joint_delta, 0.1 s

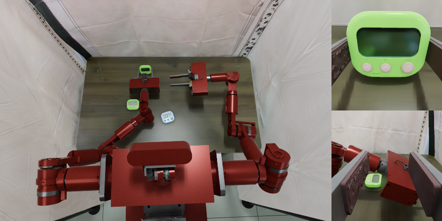R joints 137 -90 -81 -49 78 97 -85, 458 -62 199, 0 100 -10, 100 0 0, 38. L joints -101 -113 137 -63 70 53 -75, 605 88 45, 92 0 -39, 0 -100 0, 69. Camera -16 -18 1202, 30 0 -95, -4 -100 -1

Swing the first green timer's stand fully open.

R500500500500500500500501 L499499500509507500489486
